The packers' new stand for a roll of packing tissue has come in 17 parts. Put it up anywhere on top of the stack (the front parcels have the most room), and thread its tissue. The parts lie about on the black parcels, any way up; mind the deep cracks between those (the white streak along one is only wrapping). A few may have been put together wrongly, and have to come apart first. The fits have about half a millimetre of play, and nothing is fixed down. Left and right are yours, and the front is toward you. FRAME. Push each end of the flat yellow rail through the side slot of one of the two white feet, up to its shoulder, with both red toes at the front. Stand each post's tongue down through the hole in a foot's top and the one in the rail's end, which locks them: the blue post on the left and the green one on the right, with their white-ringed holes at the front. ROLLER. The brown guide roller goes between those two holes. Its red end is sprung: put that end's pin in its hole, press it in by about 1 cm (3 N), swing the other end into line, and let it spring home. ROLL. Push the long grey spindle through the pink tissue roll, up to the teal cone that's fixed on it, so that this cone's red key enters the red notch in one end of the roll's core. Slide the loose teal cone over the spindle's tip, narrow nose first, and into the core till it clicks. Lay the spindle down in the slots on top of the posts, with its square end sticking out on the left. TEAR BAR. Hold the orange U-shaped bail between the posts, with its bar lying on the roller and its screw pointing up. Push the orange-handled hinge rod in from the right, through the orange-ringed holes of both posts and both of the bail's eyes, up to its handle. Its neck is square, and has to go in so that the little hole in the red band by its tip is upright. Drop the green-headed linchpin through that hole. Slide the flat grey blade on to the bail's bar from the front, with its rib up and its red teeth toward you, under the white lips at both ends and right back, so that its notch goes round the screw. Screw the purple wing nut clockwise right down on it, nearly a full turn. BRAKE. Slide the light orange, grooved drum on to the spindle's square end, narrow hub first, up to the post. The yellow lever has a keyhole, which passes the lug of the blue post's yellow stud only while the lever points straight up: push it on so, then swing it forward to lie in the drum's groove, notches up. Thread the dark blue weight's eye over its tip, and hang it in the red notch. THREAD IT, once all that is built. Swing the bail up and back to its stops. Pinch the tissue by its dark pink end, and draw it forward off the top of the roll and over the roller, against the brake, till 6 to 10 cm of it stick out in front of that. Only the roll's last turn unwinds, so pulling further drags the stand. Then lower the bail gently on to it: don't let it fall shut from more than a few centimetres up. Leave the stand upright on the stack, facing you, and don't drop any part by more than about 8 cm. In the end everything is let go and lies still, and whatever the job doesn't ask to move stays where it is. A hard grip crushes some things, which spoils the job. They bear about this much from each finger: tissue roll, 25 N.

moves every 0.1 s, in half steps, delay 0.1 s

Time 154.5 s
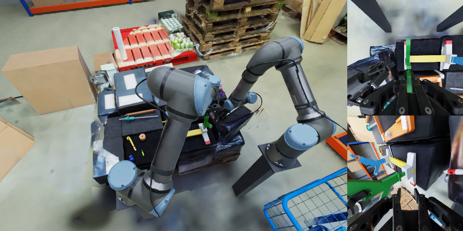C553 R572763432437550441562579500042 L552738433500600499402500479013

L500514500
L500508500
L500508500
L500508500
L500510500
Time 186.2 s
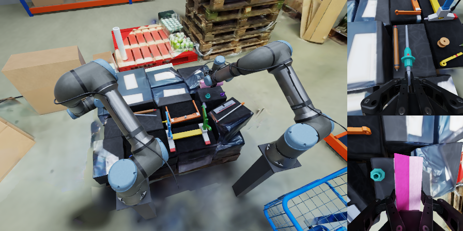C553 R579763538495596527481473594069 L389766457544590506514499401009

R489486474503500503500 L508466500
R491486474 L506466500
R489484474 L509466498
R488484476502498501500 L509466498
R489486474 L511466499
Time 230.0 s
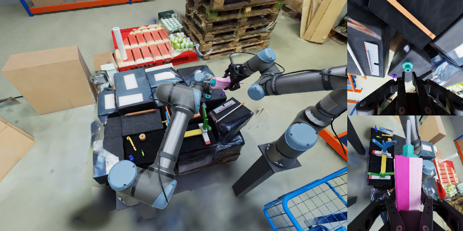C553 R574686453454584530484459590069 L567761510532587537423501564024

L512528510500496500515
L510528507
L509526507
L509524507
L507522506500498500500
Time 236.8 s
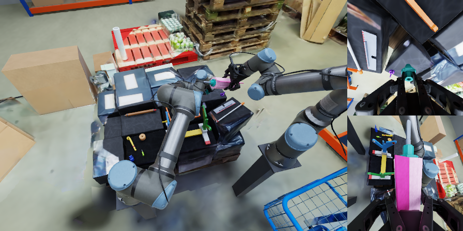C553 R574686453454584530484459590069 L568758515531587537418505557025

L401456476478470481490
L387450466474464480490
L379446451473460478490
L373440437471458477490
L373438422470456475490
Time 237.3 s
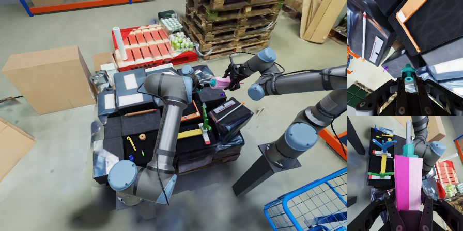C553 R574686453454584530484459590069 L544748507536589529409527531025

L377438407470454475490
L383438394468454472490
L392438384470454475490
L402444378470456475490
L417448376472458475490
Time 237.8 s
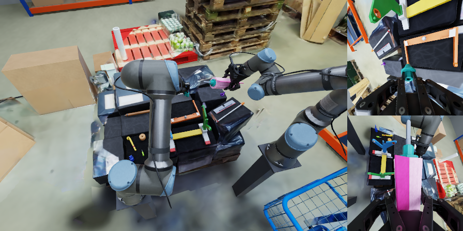C553 R574686453454584530484459590069 L517734483545587522413548489025

L430452380474460476490
L445460387475464478490
L456466398478468481490
L468474416484474485490
L478480438489480488490
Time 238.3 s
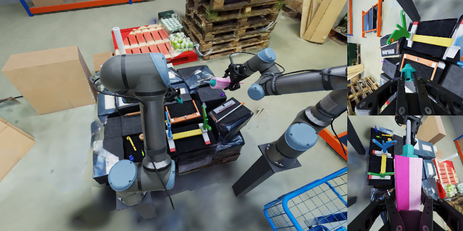C553 R574686453454584530484459590069 L504725457553582519430556455025

L488488463493488494490
L494494484497496497490
L497498497
hold
hold
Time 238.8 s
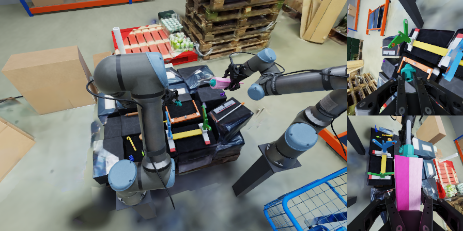C553 R574686453454584530484459590069 L501723450555581519436556448025

hold
L483498493497494497490
L443496467486482492490
L393492430471464484490
L362486394460448474490
L364480372455438468490
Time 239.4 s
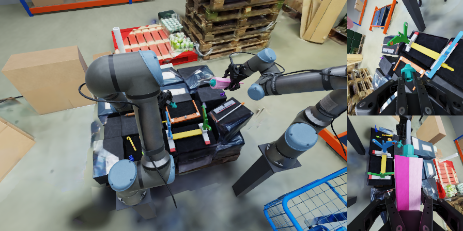C553 R574686453454584530484459590069 L489722442558579518448553433025

L385478363455434462490
L415480374460438464490
L446484399470448466490
L473488436481466478490
L491494473493486490490
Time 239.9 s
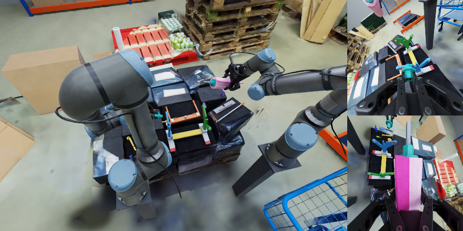C553 R574686453454584530484459590069 L468717415568568525499536407025

L500500492
L502502499
hold
hold
R497502497505486497500 L499508489491488493490
R491506493509472496500 L497516480483476487490
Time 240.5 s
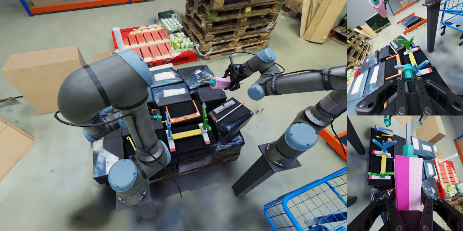C553 R574686453454584530483459590069 L467717413569567526504533406025

R491504495507474496500 L496514484483478487490
R489506495507472496500 L498506493491490493490
R488506492510468495500
R482510489512458495500
R480508490512460495500
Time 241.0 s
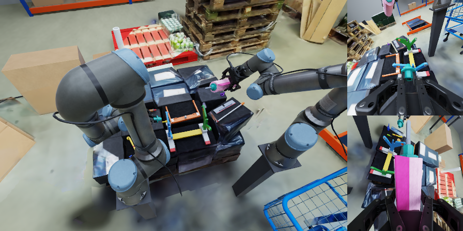C553 R572687452451584524461454580069 L466719410571565528515525404025

R476510489512460495500
R477510487512458493500
R473510486512458493500
R473510486512458493500
R480506490509474496500
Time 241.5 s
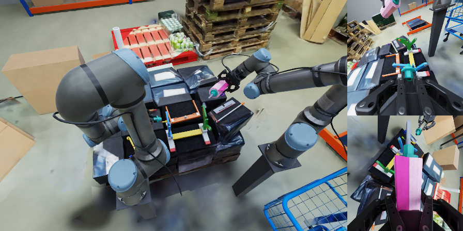C553 R567690449448584515436450558069 L466719410571565528515525404025

R480506488507474496500
R479508488509472496500
R480510488507474496500
R480508488507474498500
R477508487507472496500
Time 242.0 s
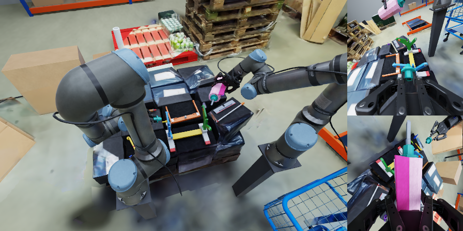C553 R563692446448585510424449540069 L466719410571565528515525404025

R477508487507472496500
R477510487507474496500
R477510487509472496500
R477510487509472496500
R477510487509474496500
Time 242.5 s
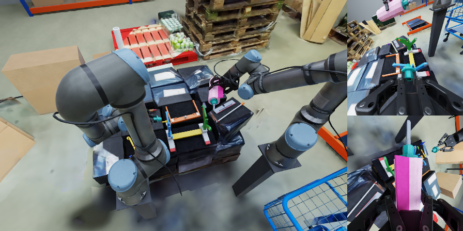C553 R558694443449586504416450519069 L466719410571565528515525404025

R475510487507472496500
R475510487507472496500
R475510487507472496500
R475512487507472496500
R475512487507474496500
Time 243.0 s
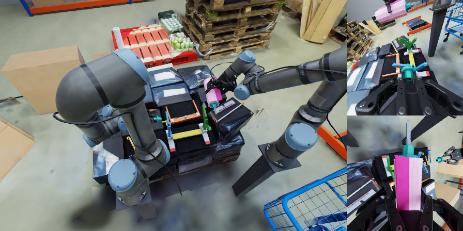C553 R553696441452588499412452497069 L466719410571565528515525404025

R477512487507474496500
R475512485509472496500
R475512487509472496500
R475512487509472496500
R475514487507472496500
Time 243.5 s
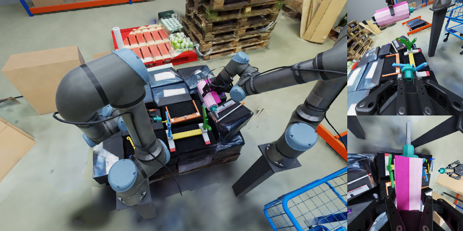C553 R547699437455589495414455475069 L466719410571565528515525404025

R475514485507472496500
R475514485507472496500
R475514485510472495500
R477514487510472495500
R477516487509474496500
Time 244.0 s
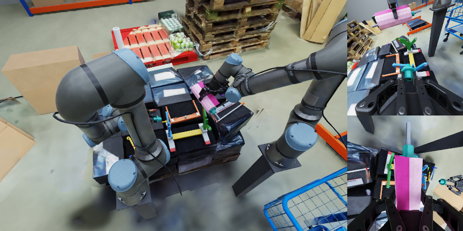C553 R542702434460591492420461454069 L466719410571565528515525404025

R477516487507472496500
R475514487507472496500
R475514487507472496500
R477516487509472496500
R479516488509474496500
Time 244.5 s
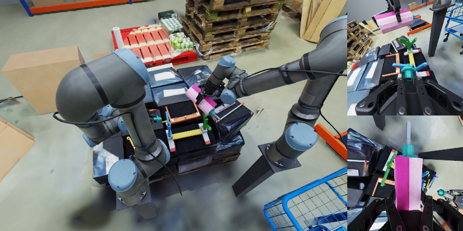C553 R537706431465593490431467435069 L466719410571565528515525404025

R479516488509472496500
R477518487507472496500
R479518488507472496500
R479518488508472494500
R479518488510470495500
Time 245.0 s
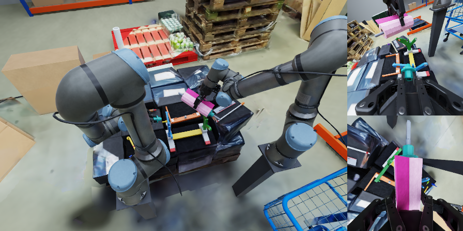C553 R532710429470595489446474420069 L466719410571565528515525404025

R478516490507472496500
R480518490507472496500
R480520490509472496500
R482518489509474496500
R482518491509472496500
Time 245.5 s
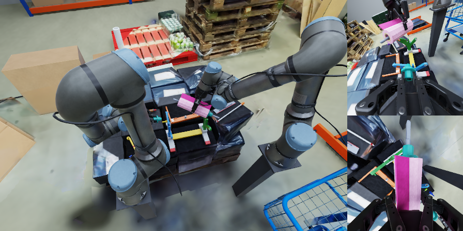C553 R528714426476597489465481408069 L466719410571565528515525404025

R482520491508470494500
R484520491507472496500
R484520491507472496500
R484522491509470496500
R486520492509474496500
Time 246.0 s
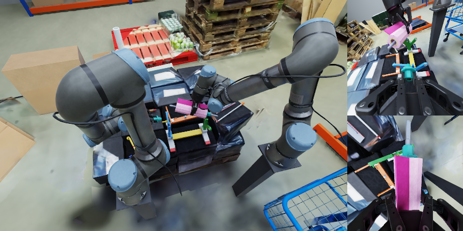C553 R525719424481598491486488402069 L466719410571565528515525404025

R488520492509472496500
R486522492510470495500
R488520492508472494500
R491522495507474496500
R491522495509470496500
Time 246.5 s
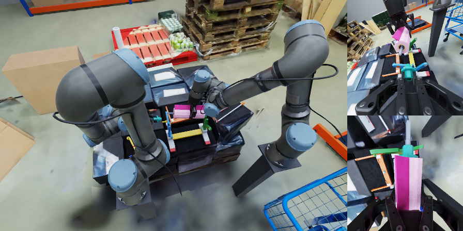C553 R522723423487599495507495400069 L466719410571565528515525404025

R491522495507474496500
R495520496505486497500
R498520499
R498524499
R500522500
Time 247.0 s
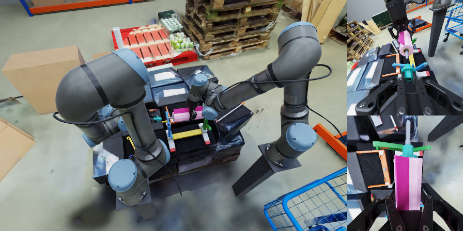C553 R521728422489599497520499402069 L466719410571565528515525404025

R501520498
R501518498
R501518498
R500516500
R501514498
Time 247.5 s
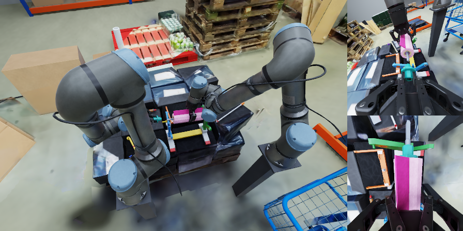C553 R521732422489599497520499402069 L466719410571565528515525404025

R501512498
R501510498
R501510498
R501510498
R501510498
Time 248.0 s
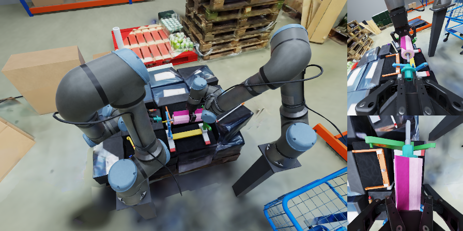C553 R521734422489599497520499402069 L466719410571565528515525404025

R500510500
R500508500
R501508498
R500506500
R501506498
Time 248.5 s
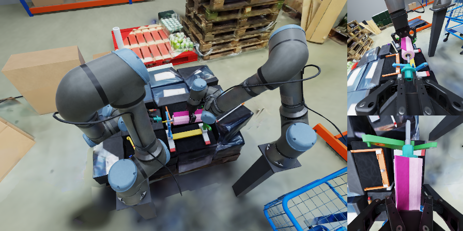C553 R521736422489599497520499402069 L466719410571565528515525404025

R501506498
R500506500
R500508500
R500508500
R500506500
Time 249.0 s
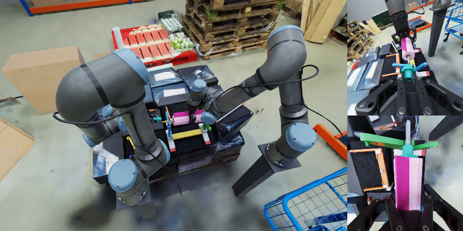C553 R521737422489599497520499402069 L466719410571565528515525404025

R500506500
R501506498
R501504498
hold
hold
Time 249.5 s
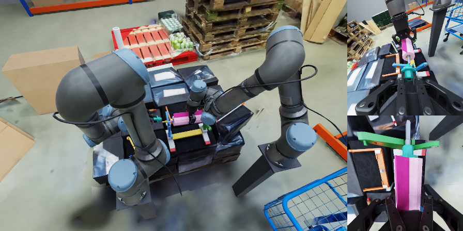C553 R521738422489599497520499402069 L466719410571565528515525404025

hold
R502502499498500506500 L506506502
R506504500497500512500 L512510503
R506510502496500513500 L516514502
R504514501496500513500 L516512502
R502516501496500513500 L516514501
R504514501496500513500 L518512503
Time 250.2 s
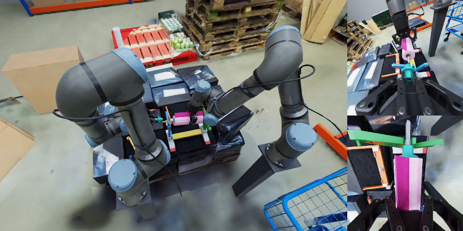C553 R521740422481598495520499402069 L469721411570565529515525405025

R502510501498500508500 L512510501
R504504501 L512508501
R504500499 L510508501
R504500499 L512508501
R504498501 L510508501
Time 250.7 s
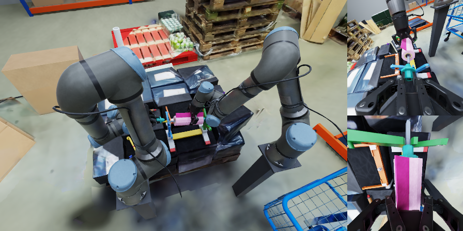C553 R522742422476597494520499402069 L471723412570565529515525404025

R503498503 L510508501
R503498503 L510508501
R502498501 L510506501
R502498501 L510506501
L508506500
